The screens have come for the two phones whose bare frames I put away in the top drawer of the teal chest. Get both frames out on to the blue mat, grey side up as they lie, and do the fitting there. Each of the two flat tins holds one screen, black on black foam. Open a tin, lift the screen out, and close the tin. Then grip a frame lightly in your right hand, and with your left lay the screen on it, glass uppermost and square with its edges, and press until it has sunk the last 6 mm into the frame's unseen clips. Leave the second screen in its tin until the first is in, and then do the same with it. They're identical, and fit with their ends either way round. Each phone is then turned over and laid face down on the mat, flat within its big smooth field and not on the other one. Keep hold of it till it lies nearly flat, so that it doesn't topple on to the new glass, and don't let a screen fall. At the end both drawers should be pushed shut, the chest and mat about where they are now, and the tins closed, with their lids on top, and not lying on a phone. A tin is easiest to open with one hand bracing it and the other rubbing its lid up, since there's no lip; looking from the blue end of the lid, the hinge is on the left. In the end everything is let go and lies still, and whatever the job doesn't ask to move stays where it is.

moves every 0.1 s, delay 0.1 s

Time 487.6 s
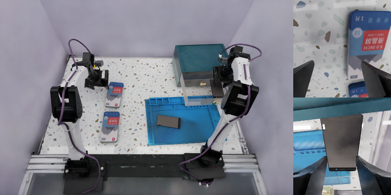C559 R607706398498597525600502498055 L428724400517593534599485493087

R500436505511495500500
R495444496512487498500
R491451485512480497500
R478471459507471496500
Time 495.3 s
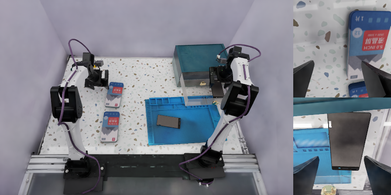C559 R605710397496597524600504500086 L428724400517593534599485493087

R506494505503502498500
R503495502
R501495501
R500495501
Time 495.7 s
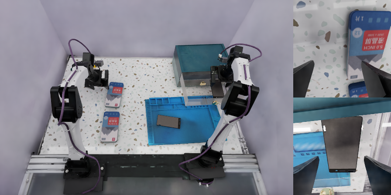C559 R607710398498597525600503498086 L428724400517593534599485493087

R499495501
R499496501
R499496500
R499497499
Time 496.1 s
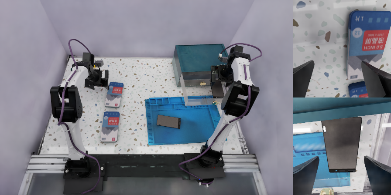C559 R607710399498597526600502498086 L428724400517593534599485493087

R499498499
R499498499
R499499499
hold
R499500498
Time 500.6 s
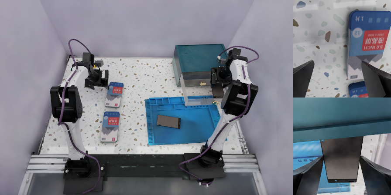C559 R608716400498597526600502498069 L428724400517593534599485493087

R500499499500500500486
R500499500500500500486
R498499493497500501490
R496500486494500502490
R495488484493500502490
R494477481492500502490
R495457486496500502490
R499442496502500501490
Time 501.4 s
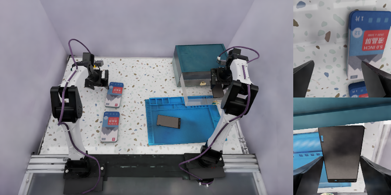C559 R606712396496598521600504498069 L428724400517593534599485493087

R502433506510497499490
R503431511515494498490
R498442497514487496490
R493448483514480494490
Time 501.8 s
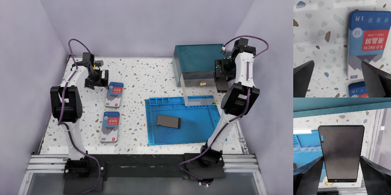C559 R607695401497595532600502502069 L428724400517593534599485493087

R480463458510471494490
R471476443507464493490
R466488438505460493490
R466494440505458492490
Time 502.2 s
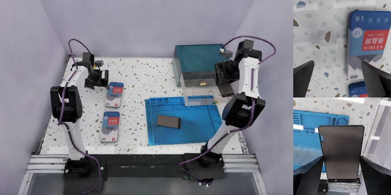C559 R600687381492594533596498528069 L428724400517593534599485493087

R464497444505456492490
R462498444504455493490
R463497446505455493490
R463499446505455493490
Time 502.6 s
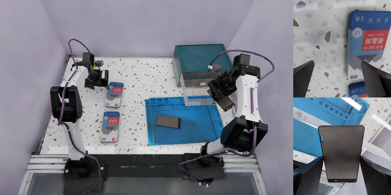C559 R589687362486593532577490563069 L428724400517593534599485493087

R466509452504455493490
R467518459503455493490
R474537470499457495490
R479552478495459496490
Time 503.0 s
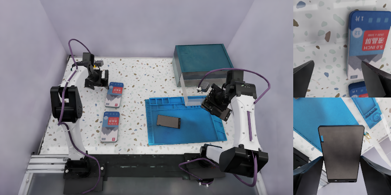C559 R580691346480594529544483588069 L428724400517593534599485493087

R484563486492462497490
R485565493493463497490
R485564496494466499490
R485564496494470500490
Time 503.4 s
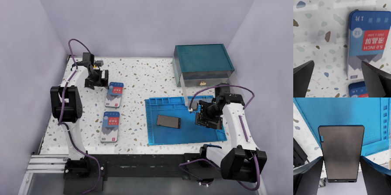C559 R576712338475597507512495599069 L428724400517593534599485493087

R489554499496479501490
R492545502498485501490
R495533505501491501490
R495528504501494501490
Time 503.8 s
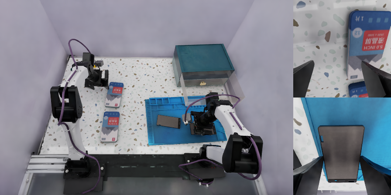C559 R574728335475597497496502600069 L428724400517593534599485493087

R496521503501496501490
R496517503500497501490
R497514501
R497514497498498501490
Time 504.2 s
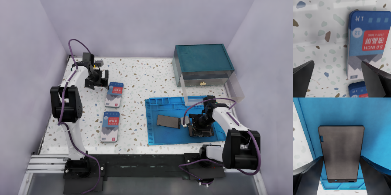C559 R574734335475597497495501600069 L428724400517593534599485493087

R497511496497498501490
R497507497497498501490
R497503499498498501490
R497502498498498501490
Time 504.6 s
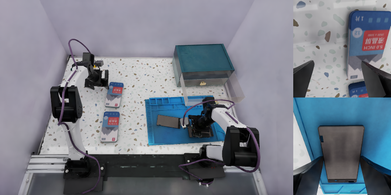C559 R574736335475597496495502600069 L428724400517593534599485493087

R497502497498498501490
R497501498498498501490
R497501498
R498500499
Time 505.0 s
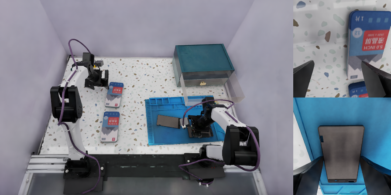C559 R573737334475597495493504600069 L428724400517593534599485493087

R498499499
hold
hold
hold
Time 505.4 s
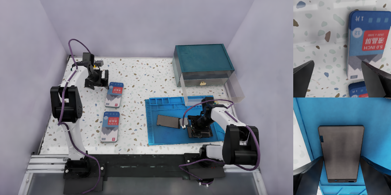C559 R573737334474596495493504600069 L428724400517593534599485493087

hold
hold
R500499494497500500517
R500499487494500500517
R499488488495501501515
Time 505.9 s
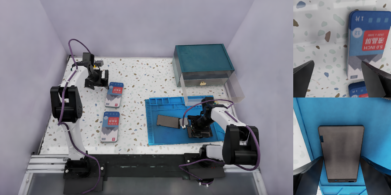C559 R573737334474596493493505600084 L428724400517593534599485493087

R498477492496502501500
R496466504501507504500
R496460514504512505500
R496466514504521508500
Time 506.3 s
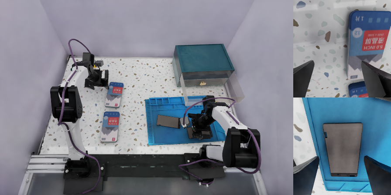C559 R572729335472596495494504600085 L428724400517593534599485493087

R497472512502529511500
R500477513501536513500
R500476517502539515500
R501475523505540515500
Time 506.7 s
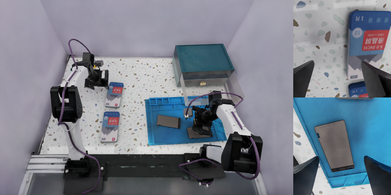C559 R572723338462592506521502598085 L428724400517593534599485493087

R501474526507541516500
R503474529511542515500
R506474533514542515500
R508474535517542514500
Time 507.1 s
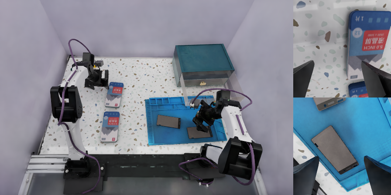C559 R572717344457586527555501583085 L428724400517593534599485493087

R510477533517542514500
R511482529517541514500
R513483528518541514500
R514483528520539512500
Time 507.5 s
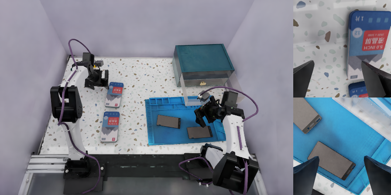C559 R574712350464576554582498558085 L428724400517593534599485493087

R515483528520537510500
R518481530521536508500
R521478532521536507500
R516478535521530506500
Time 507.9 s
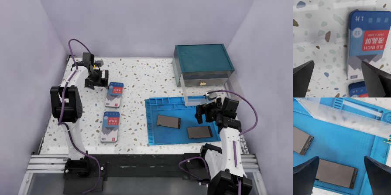C559 R576709354477563574595498530085 L428724400517593534599485493087

R511479537520525506500
R508482541517519504500
R508483544514515503500
R509485550511512502500
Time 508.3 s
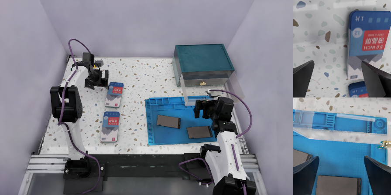C559 R575708362486555582599501517085 L428724400517593534599485493087

R509485553510510501500
R507480561511508500500
R505472570513507499500
R504468576514506499500
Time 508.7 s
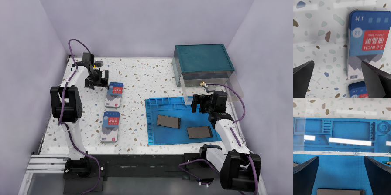C559 R575714373487562578599504513085 L428724400517593534599485493087

R503469578514506499500
R503469578515506499500
R503470578514505499500
R503471577514505499500
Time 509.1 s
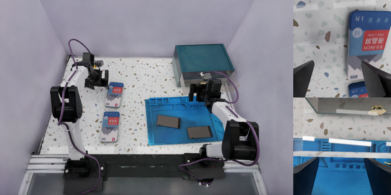C559 R573715390488562577599503513085 L428724400517593534599485493087

R503471575514505499500
R503471564514505499500
R504471553513505500500
R505472542513505500500
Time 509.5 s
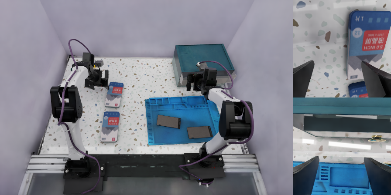C559 R572715406487562578599503514085 L428724400517593534599485493087

R505472536513505500500
R505474531512505500500
R505475528512505500500
R505475525511505500500
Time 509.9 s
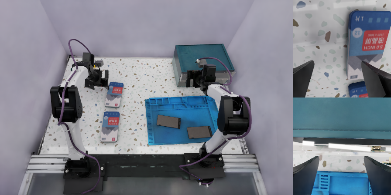C559 R572714410487561578599503513085 L428724400517593534599485493087

R505475522511504500500
R505475521511504499500
R506475520511504499500
R506476520511505499500
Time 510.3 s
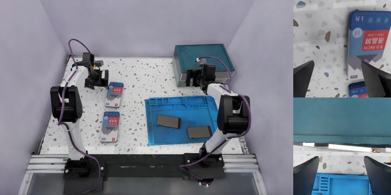C559 R572714411488560579599503513085 L428724400517593534599485493087

R505478518510504500500
R504482514509503500500
R502488509506502500500
R501494505504501500500
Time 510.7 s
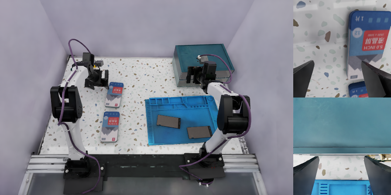C559 R573709415490555583599502510085 L428724400517593534599485493087

R501496504
R501496503
R500497502
R500498501
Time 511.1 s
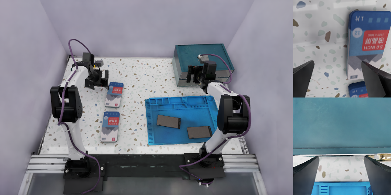C559 R573708416491553584600502509085 L428724400517593534599485493087

hold
hold
R500502499
R500502498
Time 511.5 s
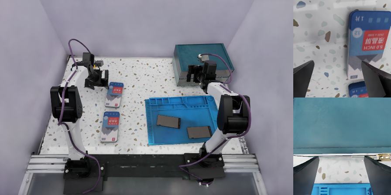C559 R573708416491552585600502509085 L428724400517593534599485493087

R500502498
R500503498
R500502498
R500502498
R500502498
R500502498
R500502498
R500502498
R491499480500496500460 L500500500500500500460
R482495462502493501460 L500500500500500500460
R461495455503483502460 L500500500500500500460
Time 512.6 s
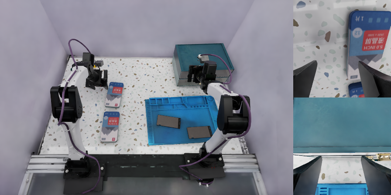C559 R572709413491552585599501511047 L428724400517593534599485493049

R442491460505474504460 L500500500500500500460
R427494474506466505464 L500500500500500500464
R420506478503462505481 L500500500500500500480
R418513478501460505500
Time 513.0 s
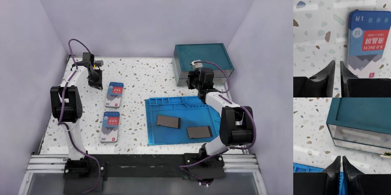C559 R554705403466545583593502537004 L428724400517593534599485493005

R417515478501459505500
R417519476500458505500
R418519474500458504500
R419516475500458505500
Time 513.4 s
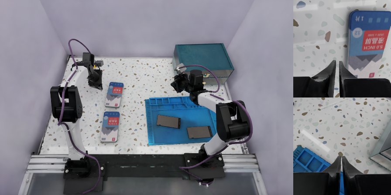C559 R530711398435542563571504570004 L428724400517593534599485493004

R419509478501458505500
R420505481502459506500
R422506481502460505500
R431507482501464505500
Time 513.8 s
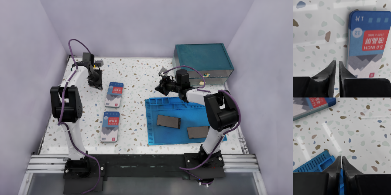C559 R506714394414537535538503592004 L428724400517593534599485493004

R439507484499469504500
R455507486497477502500
R467507488496483501500
R483508487494489500500
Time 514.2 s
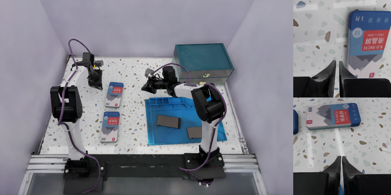C559 R489714393406531514514497599004 L428724400517593534599485493004

R493508488493493499500
R499509489492495498500
R499508490492496498500
R499508491492497498500
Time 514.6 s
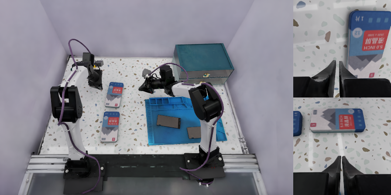C559 R487714393405530511510496599004 L428724400517593534599485493004

R500509491491497498500
R500509492492498498500
R501508493493499498500
R501506494495500498500
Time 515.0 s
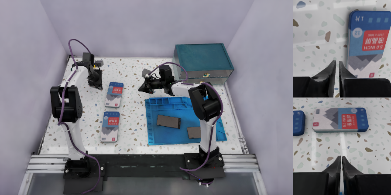C559 R487715391405532507508500600004 L428724400517593534599485493004

R500503497497500499500
hold
hold
hold
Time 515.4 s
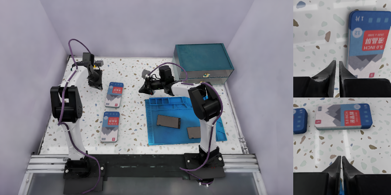C559 R487716390406533506508503600004 L428724400517593534599485493004

hold
hold
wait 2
R484506509500502501500 L501501500
R468513518500504501500 L501503501
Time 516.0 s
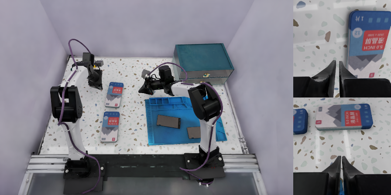C559 R486716390406533506508504600004 L428724400517593534599485493004

R454520522501504502500 L502505501
R450523522502504501500 L502506501500501500500
R459520519503504501500 L502508501
R467516518504504502500 L502510501
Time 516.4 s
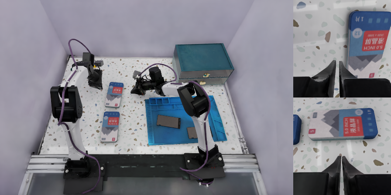C559 R471726394406533504506506600004 L428724400517592534599485493004

R479512515504504502500 L503512500
R485512513504504501500 L503513499
R491509510503504501500 L503514497
R494507509504503501500 L504514497
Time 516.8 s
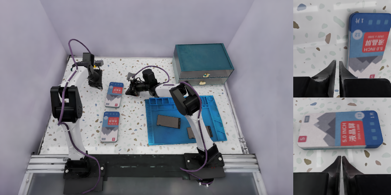C559 R465731395405532504506506600004 L428725401517592535599485492004

R496503508504503501500 L504514497498502500500
R497501509504503501500 L504512498
R498498509504503501500 L504511499
R498497508504503501500 L504510498
